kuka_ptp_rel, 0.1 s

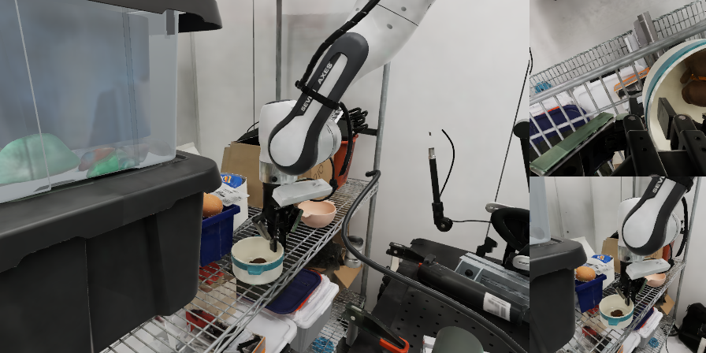R joints -3 39 4 -114 -5 151 23, 597 18 54, -2 1 -100, 32 95 0, 23. Camera 185 579 453, 60 -74 -30, -78 -63 0

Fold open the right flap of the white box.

PTP_REL {A1 -0.12, A2 0.04, A3 0.09, A4 0.14, A5 -0.03, A6 -0.23, A7 -0.02}
GRIP(28.3)
